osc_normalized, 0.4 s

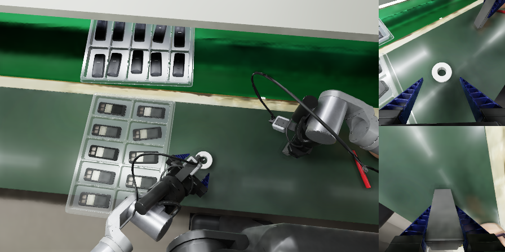R 305 -111 69, -6 -10 -99, 86 -50 0, 51. L 211 229 63, 58 -47 -66, -63 -77 0, 94. Camera 126 251 876, 26 2 -96, 9 -100 0

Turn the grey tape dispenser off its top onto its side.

[0.000, 0.000, -0.016, -0.030, 0.015, 0.013, 0.80, -0.024, -0.003, -0.010, 0.001, -0.001, -0.006, -0.82]
